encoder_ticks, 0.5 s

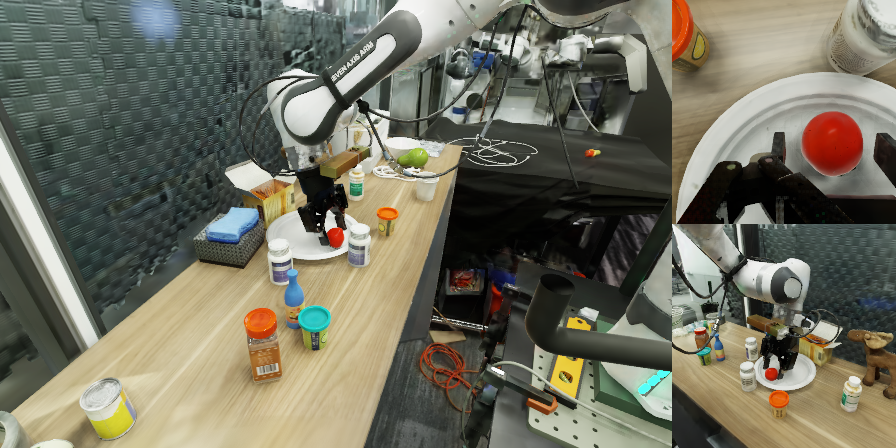R joints -11 38 13 -95 -8 112 7, 591 2 28, -34 1 -94, 3 100 -1, 63. Camera 246 588 470, 43 -74 -52, -86 -50 0
1925,2482,2193,970,1956,3322,2131,63

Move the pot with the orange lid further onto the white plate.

1922,2450,2198,970,1962,3291,2128,63
